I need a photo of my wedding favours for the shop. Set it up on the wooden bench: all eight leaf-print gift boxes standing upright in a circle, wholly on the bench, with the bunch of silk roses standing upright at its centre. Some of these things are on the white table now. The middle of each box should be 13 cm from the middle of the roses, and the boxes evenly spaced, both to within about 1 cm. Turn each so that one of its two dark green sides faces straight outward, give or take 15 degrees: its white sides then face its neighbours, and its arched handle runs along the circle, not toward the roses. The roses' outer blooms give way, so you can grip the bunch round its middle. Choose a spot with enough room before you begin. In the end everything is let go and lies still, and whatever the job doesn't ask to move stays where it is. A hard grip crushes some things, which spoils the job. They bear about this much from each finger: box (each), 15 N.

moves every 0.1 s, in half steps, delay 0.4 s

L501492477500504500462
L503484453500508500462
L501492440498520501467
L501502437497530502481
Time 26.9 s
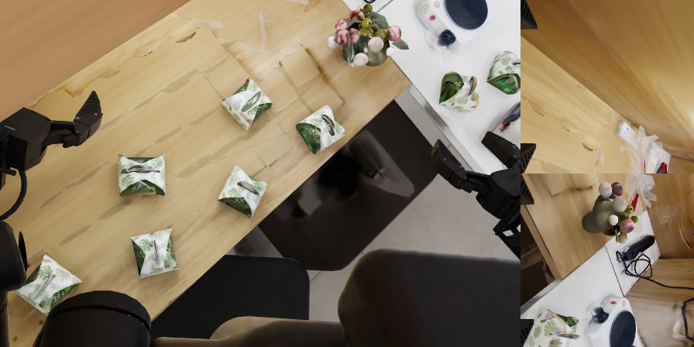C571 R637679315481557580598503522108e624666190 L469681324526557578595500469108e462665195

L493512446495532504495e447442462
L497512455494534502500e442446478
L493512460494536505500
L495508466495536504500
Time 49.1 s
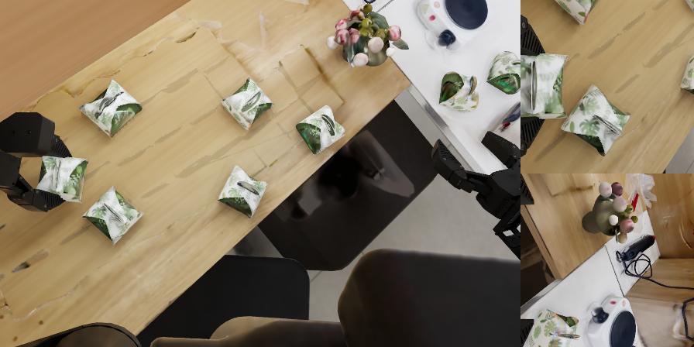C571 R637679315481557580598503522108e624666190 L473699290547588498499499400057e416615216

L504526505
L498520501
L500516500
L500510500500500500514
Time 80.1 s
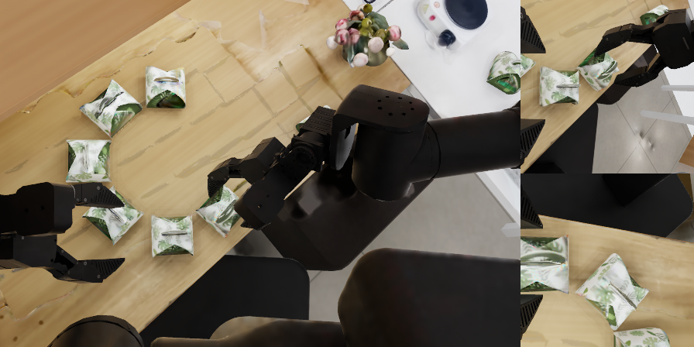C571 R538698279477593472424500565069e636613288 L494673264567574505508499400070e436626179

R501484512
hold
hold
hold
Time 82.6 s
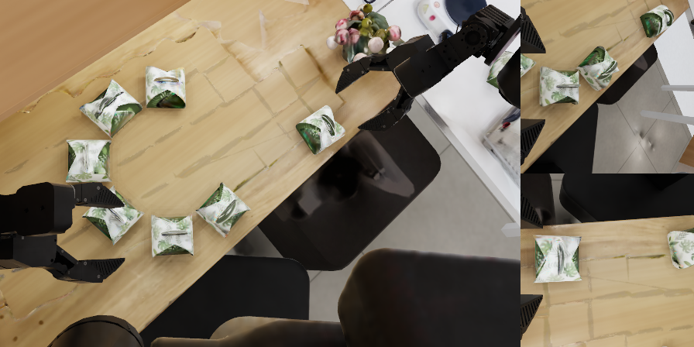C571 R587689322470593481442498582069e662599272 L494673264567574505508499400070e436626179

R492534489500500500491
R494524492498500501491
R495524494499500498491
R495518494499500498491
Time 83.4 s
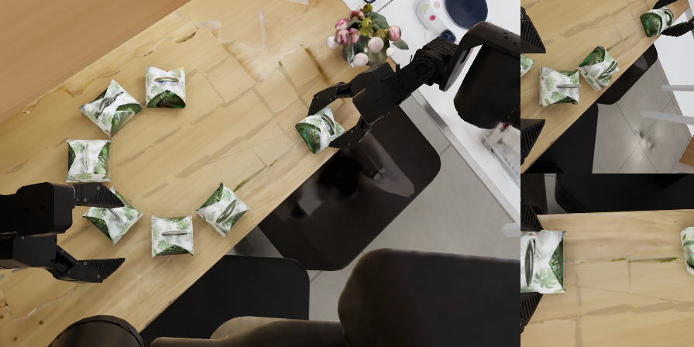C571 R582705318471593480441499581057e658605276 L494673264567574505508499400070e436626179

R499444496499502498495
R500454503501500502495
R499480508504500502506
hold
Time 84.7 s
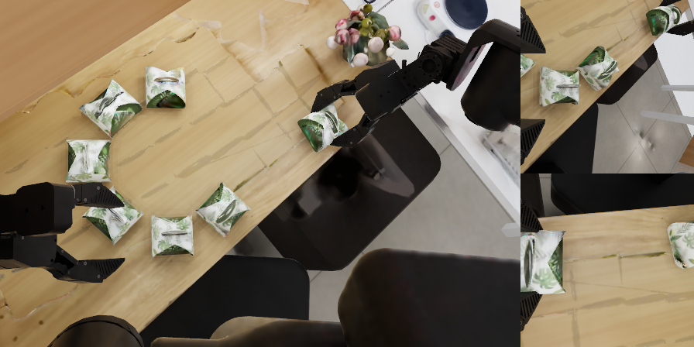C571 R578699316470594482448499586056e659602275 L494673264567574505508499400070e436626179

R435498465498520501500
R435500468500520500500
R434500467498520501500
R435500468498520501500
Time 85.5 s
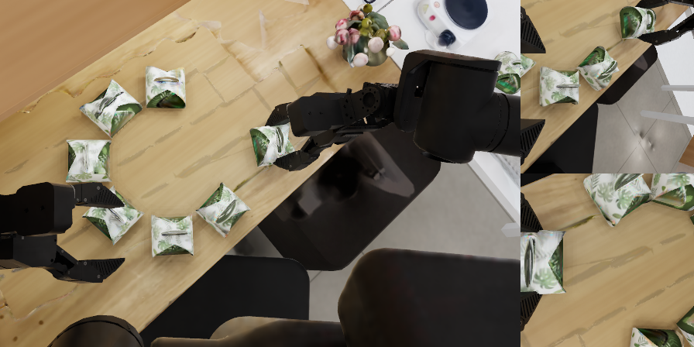C571 R553699306466594494482499598056e648607283 L494673264567574505508499400070e436626179

R485524489
R493522493
R496518498
R496516495
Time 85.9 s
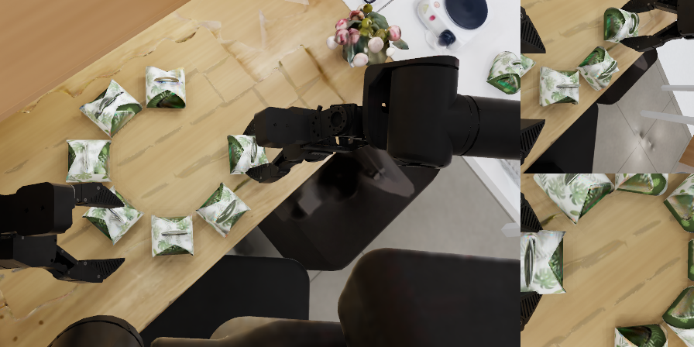C571 R544702302465594498492499600056e642613286 L494673264567574505508499400070e436626179

R498510497498500501514
R498504497498500501514
R499500496498500501511
R498494497498500501505
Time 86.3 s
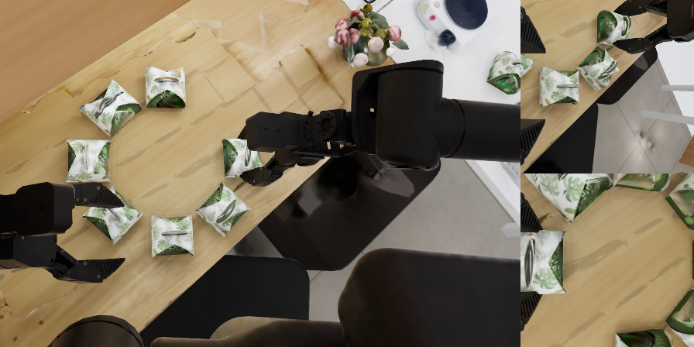C571 R543705301465594498492499600056e640615286 L494673264567574505508499400070e436626179

R509474499
R520452500
R529436506
R534428505
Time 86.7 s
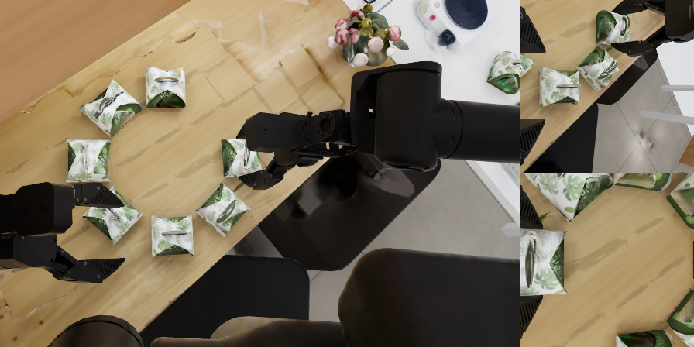C571 R544705301465594497493500600069e641615286 L494673264567574505508499400070e436626179

R536424509
R536424509
R521454505
R505482504
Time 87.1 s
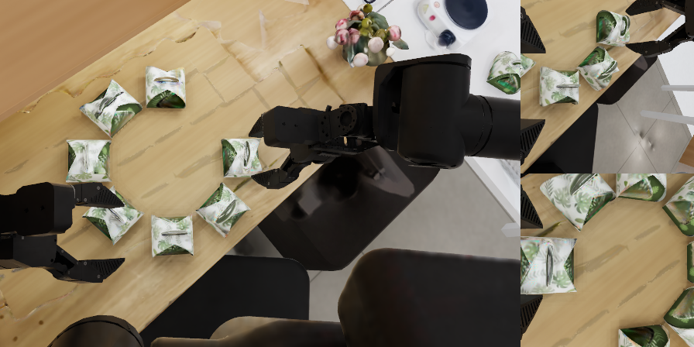C571 R550692301465593496492501600069e647608284 L494673264567574505508499400070e436626179

hold
hold
hold
R499496508501502502500e502502499
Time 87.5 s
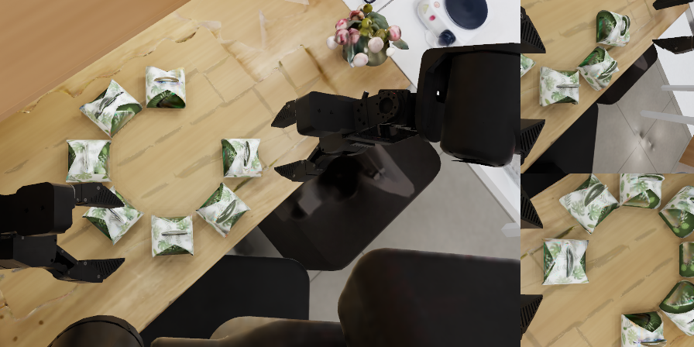C571 R554685302464593497492500600069e651603282 L494673264567574505508499400070e436626179

R500490537505510504500e503506498
R504480576509524509500e506512495
R512468612513536511500e509518491
R531458641514546512500e510524490
R554452659513556515500e514528485
R587450671513566515500e519530481
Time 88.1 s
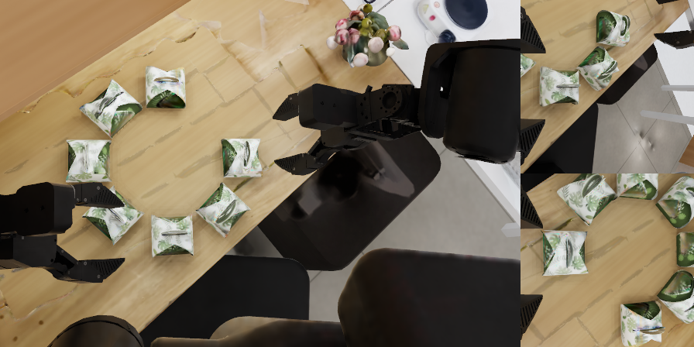C571 R554682310462592504500496600069e652604281 L494673264567574505508499400070e436626179

R626452670511570515500e519530479
R666458657508576514500e523532474
R702472635504580512500e525532470
R727488602498580511500e524530468
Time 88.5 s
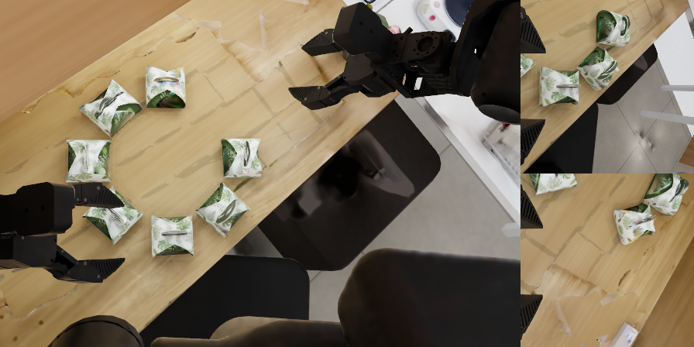C571 R565672343460587530540487591070e655609278 L494673264567574505508499400070e436626179

R746504566495580511500e526528464
R752518527491578511500e527526463
R745532490487574509500e525524462
R728542460484568509500e523520464
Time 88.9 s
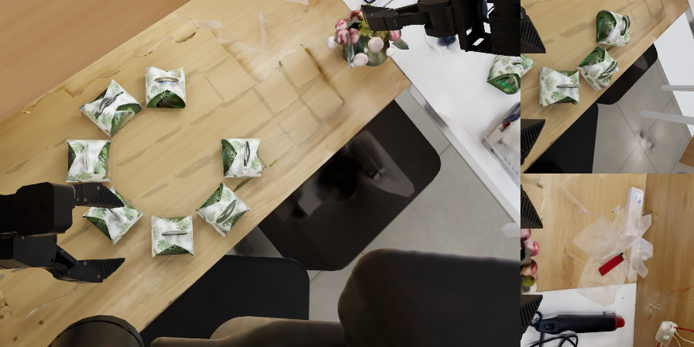C571 R612665373481582553587489548070e660615271 L494673264567574505508499400070e436626179

R702548438483560510500e521516465
R675548425484552509500e518514467
R642542424486544508500e516512471
R609538428487536507500e512508476
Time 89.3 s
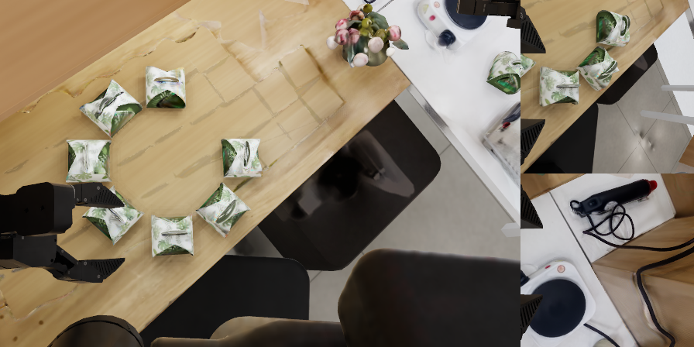C571 R656670372501586551600495505070e664619265 L494673264567574505508499400070e436626179

R575528443490526507500e510504483
R541520465494514505500e506502491
R517510485497506502500e500502497
R504504495
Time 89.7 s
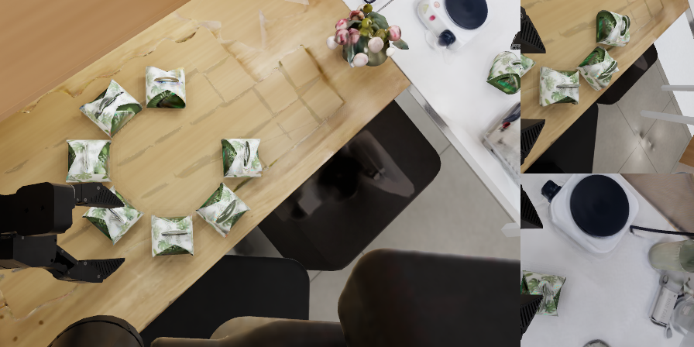C571 R688678356513591539596499471070e668621260 L494673264567574505508499400070e436626179

hold
hold
hold
R504526512
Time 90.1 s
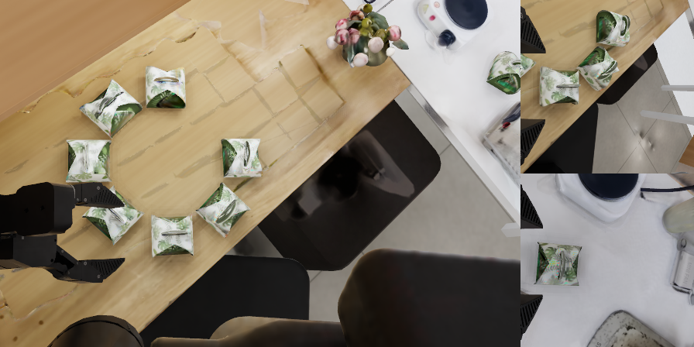C571 R692680353513592537594500467070e668621258 L494673264567574505508499400070e436626179

R510550520
R509562523499498498500
R509562523
R508562524e489496518
R506562523e485496523
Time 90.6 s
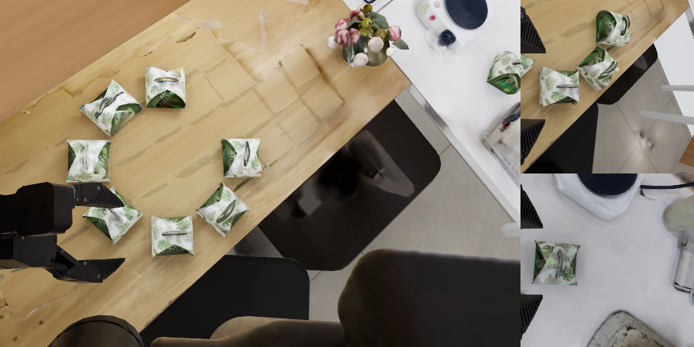C571 R693684355513592537594501466070e667621260 L494673264567574505508499400070e436626179

R510556517499500498495
R507550517500500500495
R503528510500500500491
R503518508499500498491
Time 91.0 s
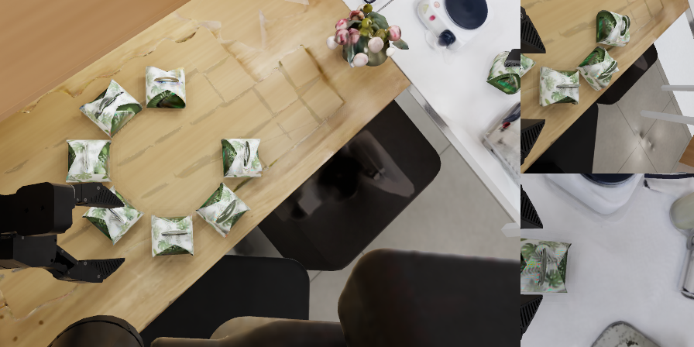C571 R695697360513592537594500467070e665622263 L494673264567574505508499400070e436626179

R505518511500500500491
R500512507500500500491
R498504501500500500491
R498502501500500500491
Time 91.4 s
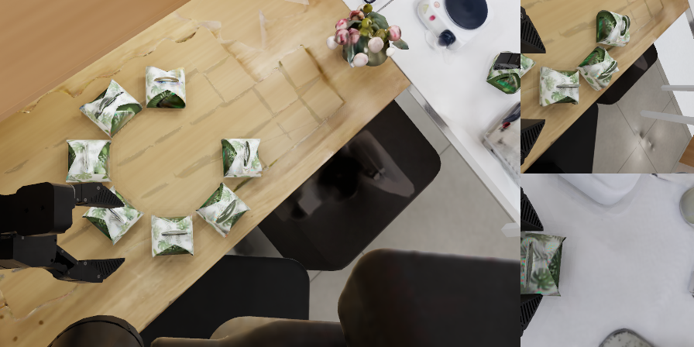C571 R696705363513592537594500467060e661622267 L494673264567574505508499400070e436626179

R500504500500500500495
R500472500500500500495
R500442500500500500495
R502452506502500499506
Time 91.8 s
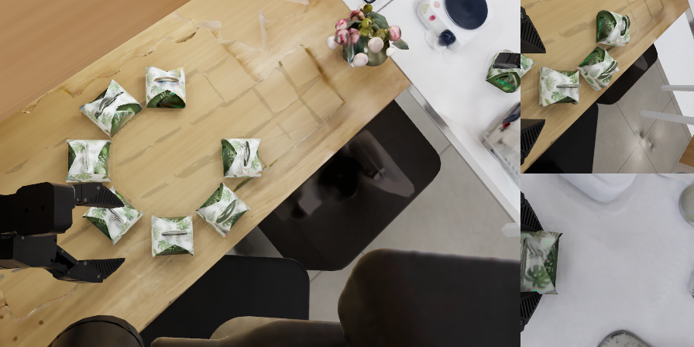C571 R696705363513592537594500467057e661622269 L494673264567574505508499400070e436626179

R502480506
hold
hold
hold
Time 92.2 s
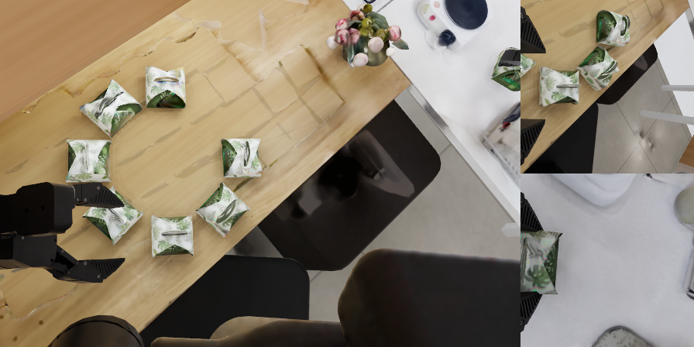C571 R696698363513592537594500467057e661620268 L494673264567574505508499400070e436626179

hold
R475500486500486500500
R452500471500474500500
R448506456499468498500
R445506456499468498500
R442506458500468500500
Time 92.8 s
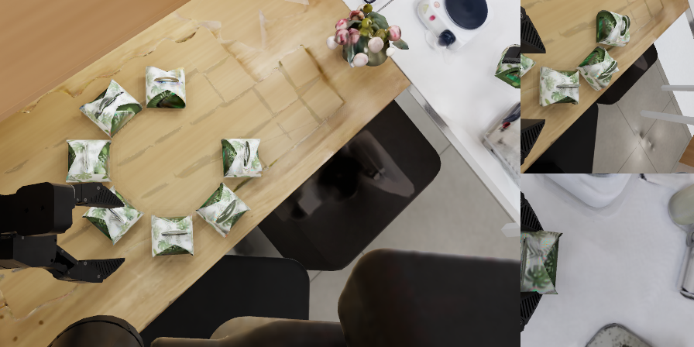C571 R692698362510592538596500474057e664620264 L494673264567574505508499400070e436626179

R442504461500468500500
R442504461499468498500
R439506463499466498500
R440506465499466498500
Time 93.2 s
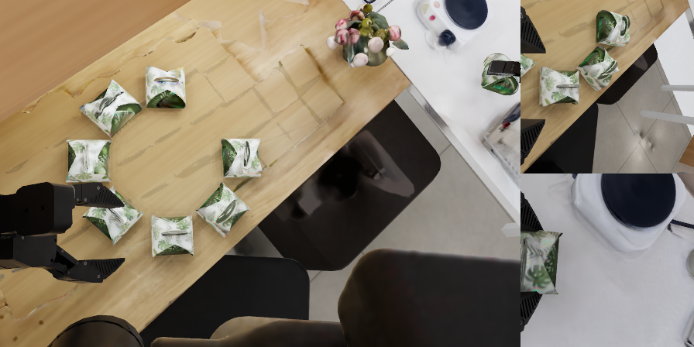C571 R681698355502592539600500494057e670621255 L494673264567574505508499400070e436626179

R440504465499468498500
R438504466499468498500
R438504469500468500500
R436504470500468500500
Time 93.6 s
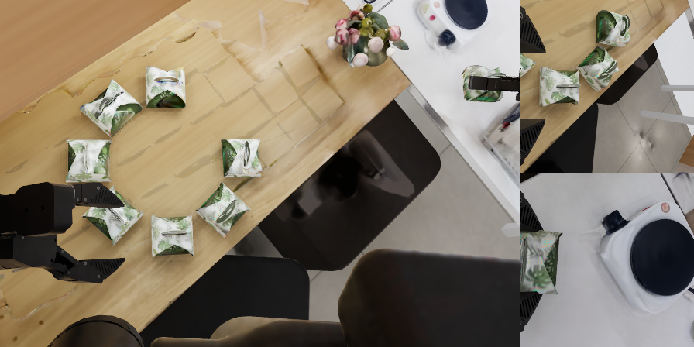C571 R668698348493592539598500518057e675619247 L494673264567574505508499400070e436626179

R438504469499468498500
R434504471499468498500
R434502474500466500500
R432500478500466500500
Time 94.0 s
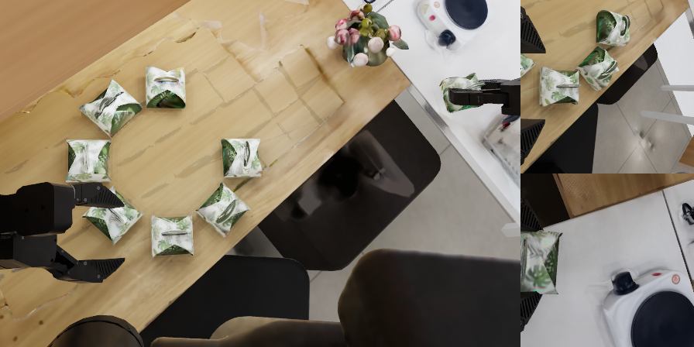C571 R655698342484592536591500540057e677617243 L494673264567574505508499400070e436626179

R435500478500468500500
R430500479501468502500
R430500479500468500500
R429500480500466500500
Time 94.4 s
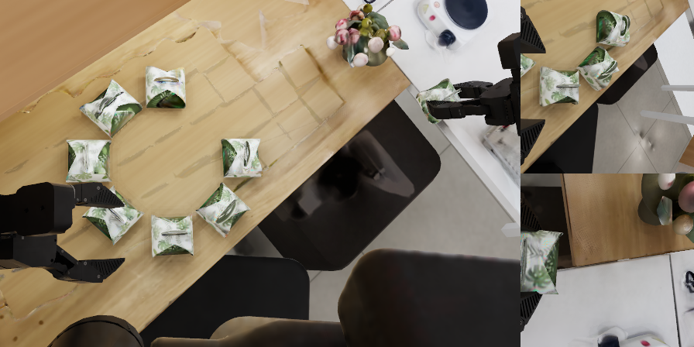C571 R640698336476592530577500564057e677616242 L494673264567574505508499400070e436626179

R428500483500466500500
R428500483500468500500
R427498484501468502500
R428498486501466502500
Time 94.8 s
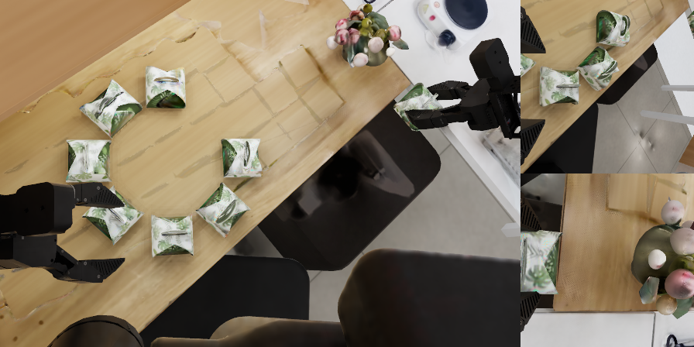C571 R627698333470592524562500578057e677617243 L494673264567574505508499400070e436626179

R428500486500466500500
R426500487500468500500
R426500487501468502500
R429500487501466502500
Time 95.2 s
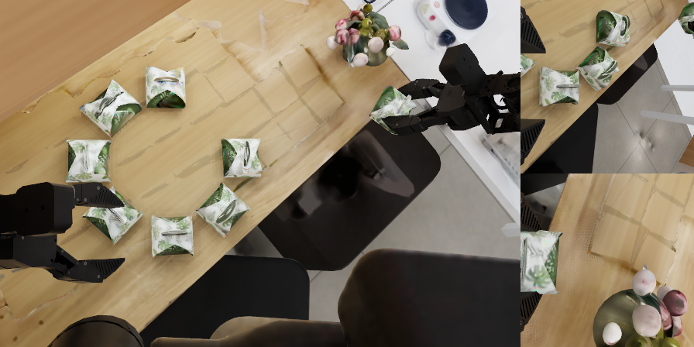C571 R611698329465592515539500592057e674619248 L494673264567574505508499400070e436626179

R429500487498466501500
R429500490500468500500
R428500493500468500500
R429500490500468500500
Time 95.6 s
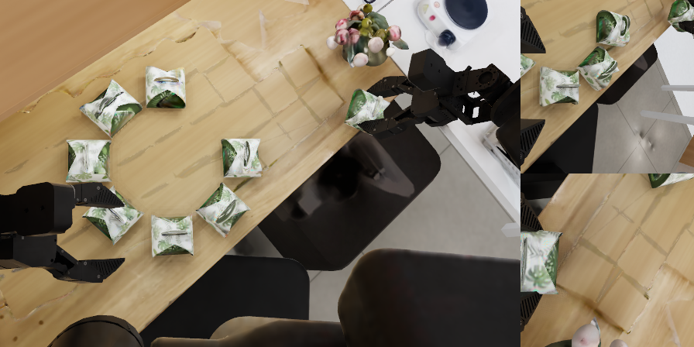C571 R598698326462592508519499598057e671622254 L494673264567574505508499400070e436626179

R431500493500468500500
R431500493500466500500
R429500495500466500500
R429500495500468500500
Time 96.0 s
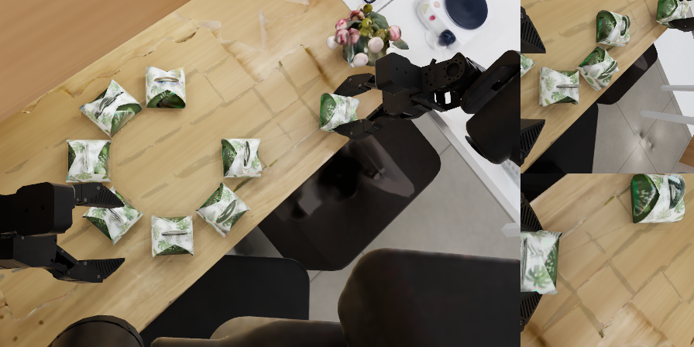C571 R582698324461592497492500600057e664624263 L494673264567574505508499400070e436626179

R430500496500468500500
R432500498500468500500
R430500499500468500500
R430500499500468500500
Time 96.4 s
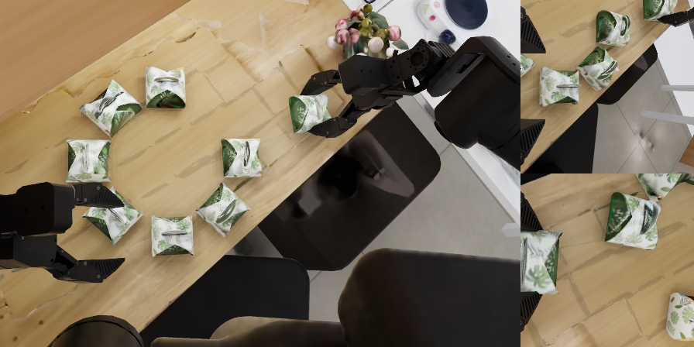C571 R569698323463592489471500596057e656626271 L494673264567574505508499400070e436626179

R430502499500468500500
R431502501502468499500
R431502501502468499500
R432506502500468500500
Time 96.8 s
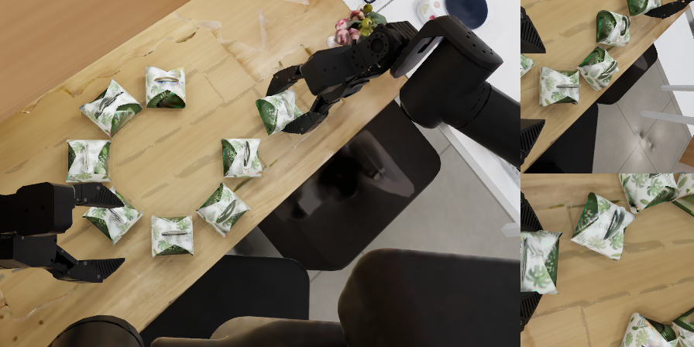C571 R552698322466592479447500585057e642627281 L494673264567574505508499400070e436626179

R434510504500468500500
R447518502500476500500
R458522501500484500500
R481526501499492498500
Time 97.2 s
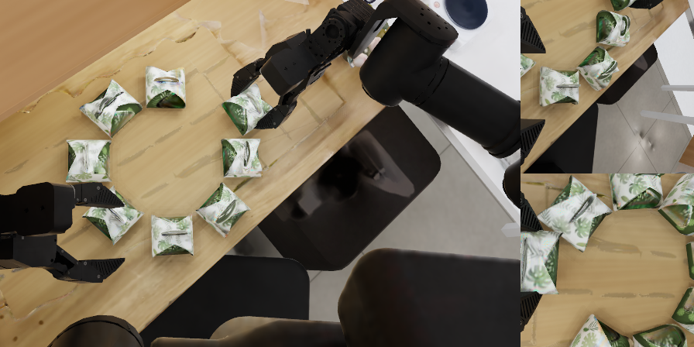C571 R540698322471592473430500572057e630627287 L494673264567574505508499400070e436626179

R494528499
R503526498
R500520497
R500510497500500500514
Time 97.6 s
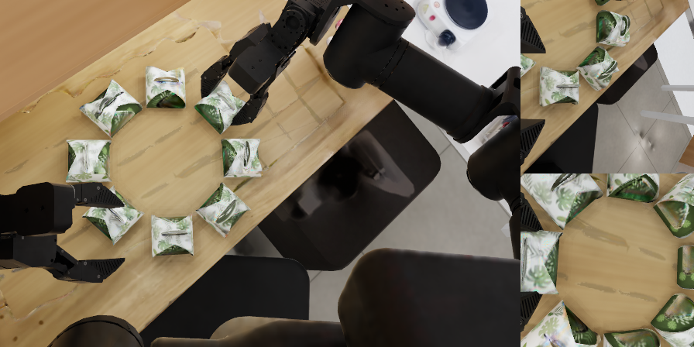C571 R531702322475592470422499562057e618627290 L494673264567574505508499400070e436626179

R500504497500500500514
R502500499500500500510
R503496500
R510476507
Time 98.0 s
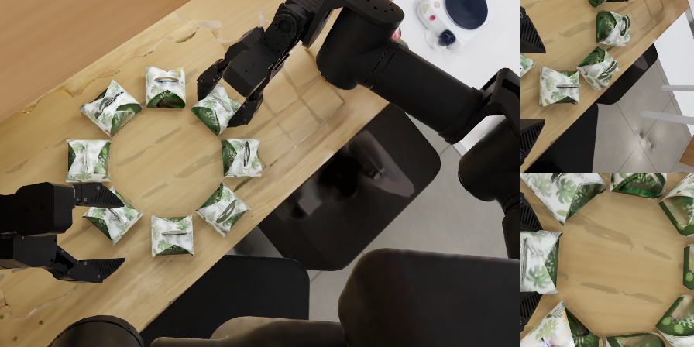C571 R531705322475592469422499562063e616628289 L494673264567574505508499400070e436626179

R517456517
R521438529
R523430532
R523424535e512448513
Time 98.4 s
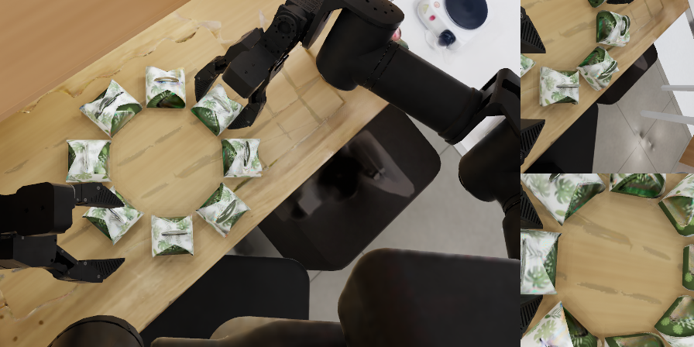C571 R531704322476592469421500562069e617627290 L494673264567574505508499400070e436626179

R523422535e511444515
R519456526
R510488510
R503502498
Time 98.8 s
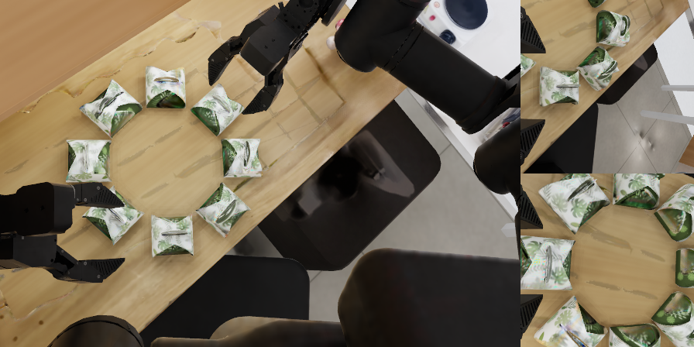C571 R535690327475591468422500562069e619622291 L494673264567574505508499400070e436626179

hold
hold
hold
R505498504498504501500e506500498
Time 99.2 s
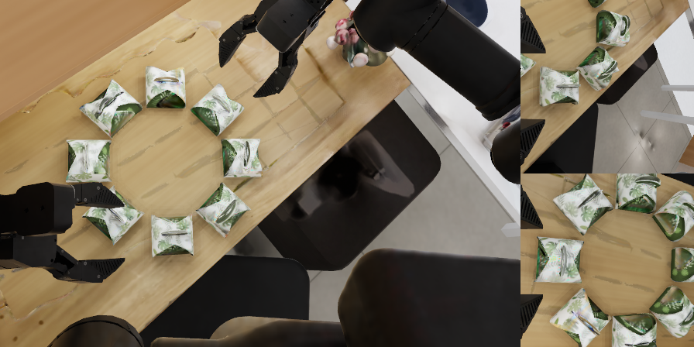C571 R538684330475592470422499563069e622616292 L494673264567574505508499400070e436626179

R510488517497518507500e525500494
R523476538495536516500e552500487
R543466555494552522500e576498479
R569460571492564523500e595496468
R595452577492572523500e604494456
R625452580492578520500e611492442
R651454571493578515500e610486430
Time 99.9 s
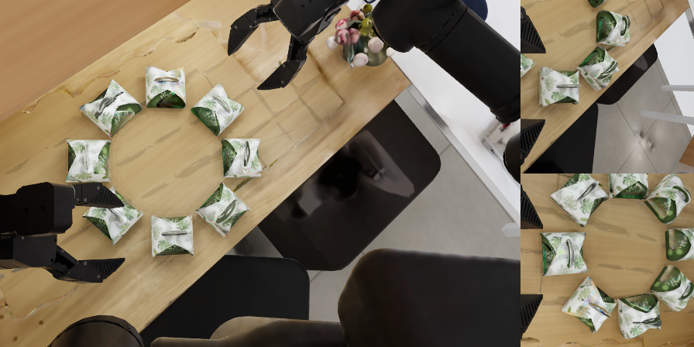C571 R542680337459588474439495579069e631616289 L494673264567574505508499400070e436626179

R669462555494576509500e604482422
R678468534494572505500e594478415
R677478510492566499500e581478414
R665484492494556495500e566478417
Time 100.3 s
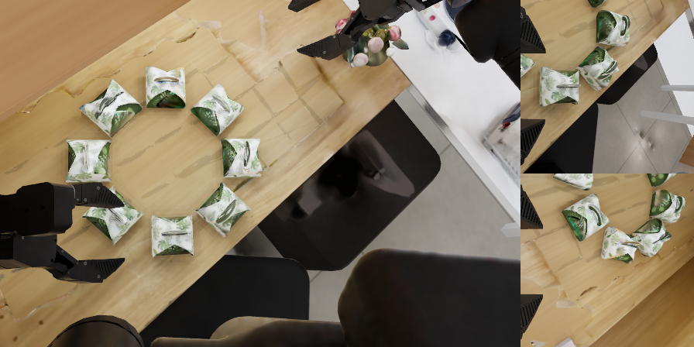C571 R570669355438578503499495600069e654613277 L494673264567574505508499400070e436626179

R636488480494544492500e552478428
R604494476494532492500e534482445
R560494484498518497500e520490466
R523496494499508498500e508496484
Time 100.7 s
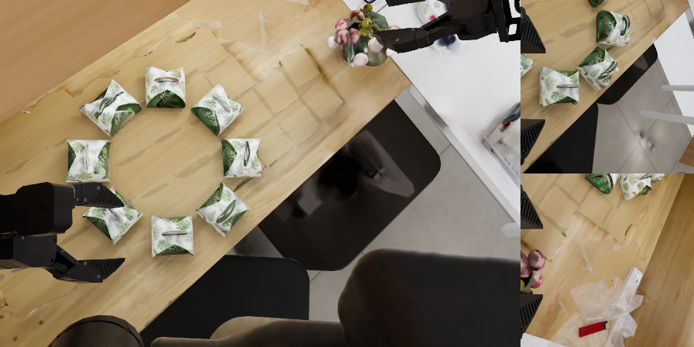C571 R601666357444579524539499592069e668610263 L494673264567574505508499400070e436626179

R505500496
hold
hold
hold
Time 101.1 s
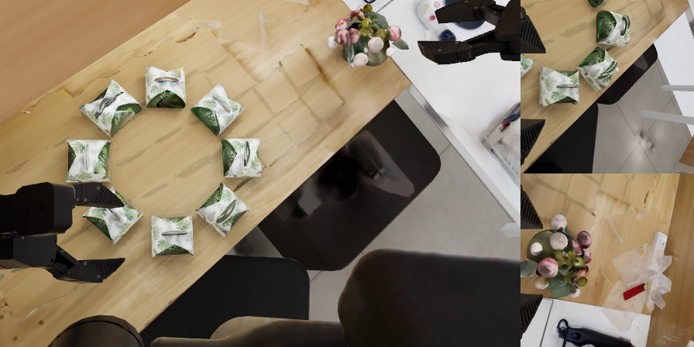C571 R616665354452582530554500584069e674607255 L494673264567574505508499400070e436626179

hold
R487520509502500499531
R475540516502500499531
R466556515498498501524
R469558515498500501509
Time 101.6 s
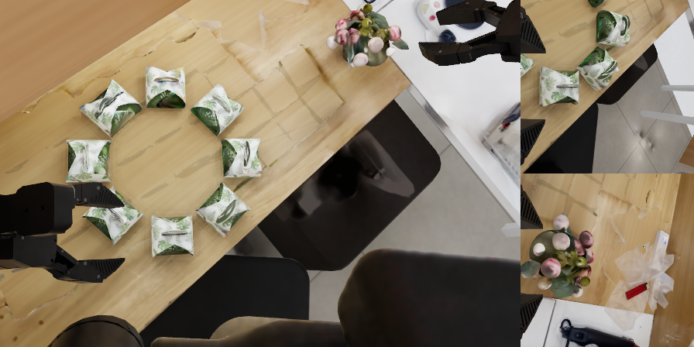C571 R616665354452582530553500584069e673607255 L494673264567574505508499400070e436626179

R470558517
R469556515
R469556515
R469556515
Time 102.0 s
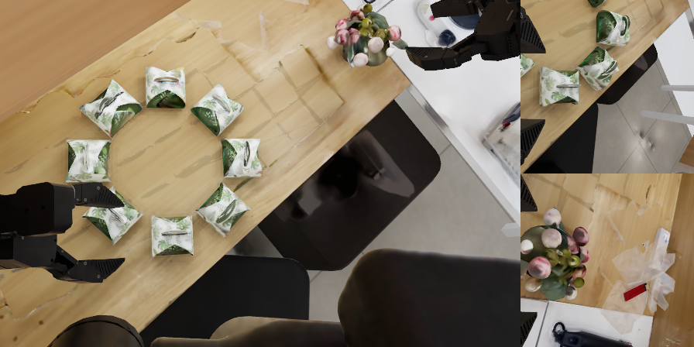C571 R609674358452582531554499584100e670611259 L494673264567574505508499400070e436626179

R471552514
R477546512
R483534510500498500460
R487528507500500500460
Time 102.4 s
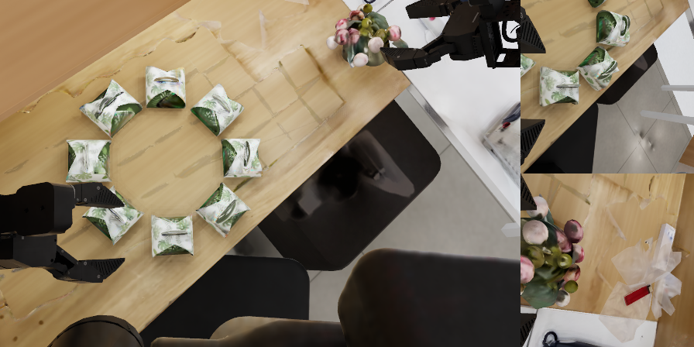C571 R603685362452582531554499584100e666616264 L494673264567574505508499400070e436626179

R494516502498500501460
R497508500498500501460
R499506498499500498460
R499506498499500498460
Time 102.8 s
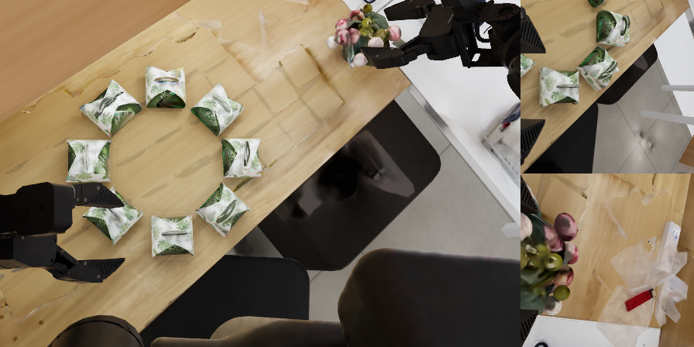C571 R600690364452582531554499584077e664619266 L494673264567574505508499400070e436626179

R500486497500500500460
R500466497
R501428502
R499398508
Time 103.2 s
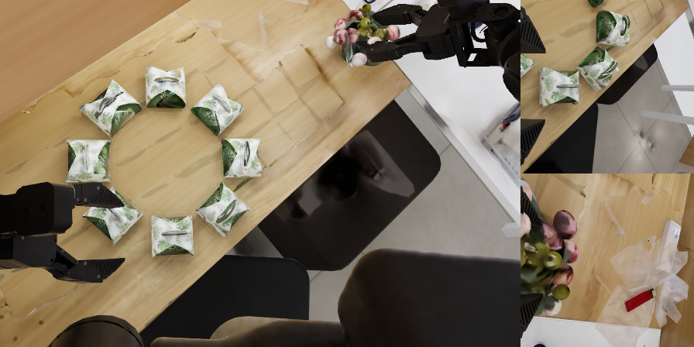C571 R600690364452582531554500584067e663619267 L494673264567574505508499400070e436626179

R498380511
R499378508
R499420508
R497466510
